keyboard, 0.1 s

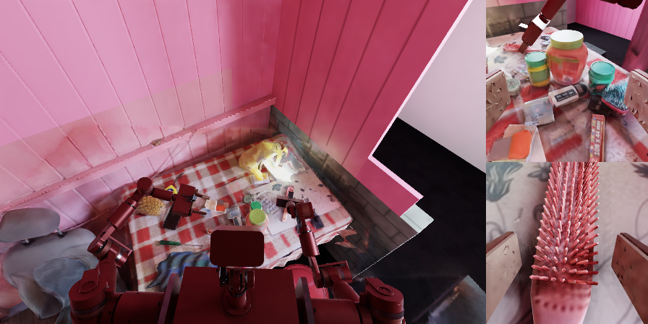R 263 1196 692, 13 73 67, 98 0 -20, 56. L -177 1027 557, 94 31 -11, -11 1 -99, 73. Camera 1224, 0 78 63, 100 0 0

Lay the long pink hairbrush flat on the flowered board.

R> r6 s1 x1
